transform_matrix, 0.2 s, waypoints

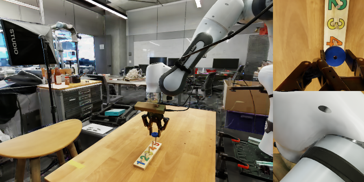R 514 194 96, -3 1 -100, 100 1 -3, 38. Camera 264 823 453, 48 -85 -20, -87 -49 0
matrix: -0.014 0.999 -0.033 0.514 1.000 0.014 0.009 0.194 0.009 -0.033 -0.999 0.096; gripper: 0.038

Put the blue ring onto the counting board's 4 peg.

matrix: -0.002 1.000 -0.006 0.525 1.000 0.002 -0.002 0.198 -0.002 -0.006 -1.000 0.078; gripper: 0.000
